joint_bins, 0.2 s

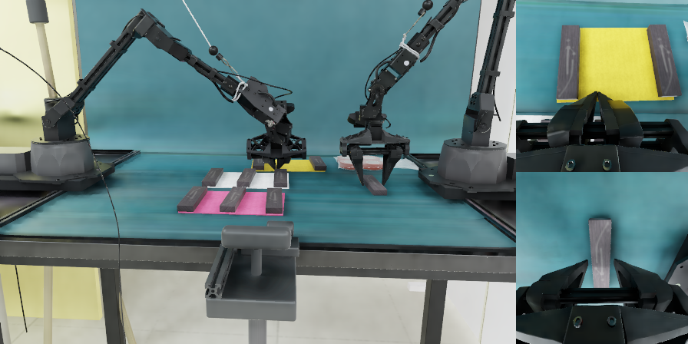R joints -8 -7 58 0 39 79, 27 -260 17, 0 -2 -100, 4 -100 2, 43. L joints 3 44 -10 52 64 -117, 174 -31 15, 71 1 -70, 3 -100 2, 0. Camera -936 -62 265, 97 7 -23, 7 -100 0

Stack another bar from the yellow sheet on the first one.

125 111 120 128 153 126 173 128 128 128 128 128 128 1
